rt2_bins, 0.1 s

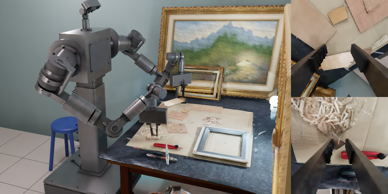R 428 -117 52, 4 10 -99, 99 9 5, 25. L 441 456 108, 0 0 -100, -68 -73 0, 50. Camera 935 -1679 884, -32 88 -34, 94 34 0

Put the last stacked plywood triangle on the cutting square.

0 140 158 126 132 130 90 201 128 128 128 128 128 128 124
